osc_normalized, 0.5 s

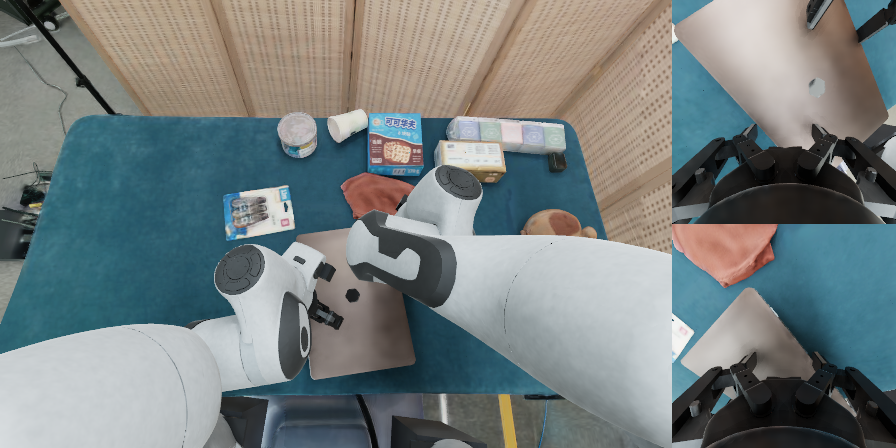R 387 -79 76, -14 19 -97, -40 -91 -12, 85. L 282 52 72, 2 -25 -97, -38 -90 23, 85. Camera 173 3 832, 37 3 -93, 11 -99 1

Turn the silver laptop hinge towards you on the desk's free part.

[-0.140, 0.186, 0.010, -0.040, -0.055, -0.561, -1.00, 0.123, 0.332, -0.009, -0.036, -0.036, -0.426, -1.00]
